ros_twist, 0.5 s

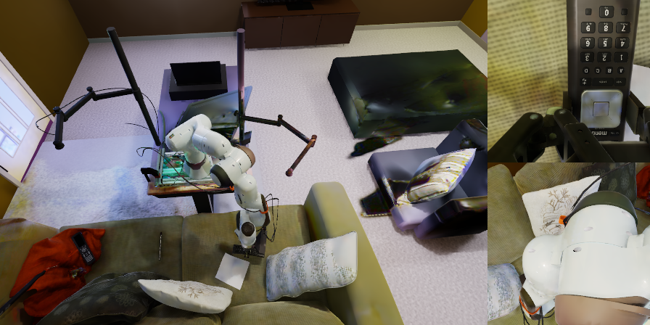R 430 260 64, 1 1 -100, 97 -24 1, 49. Camera 905 190 1648, -58 5 -81, 9 100 0

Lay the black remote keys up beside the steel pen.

twist: {linear: {x: -0.001, y: -0.002, z: -0.004}, angular: {x: 0.00, y: 0.00, z: 0.00}}
gripper: {position: 0.008}
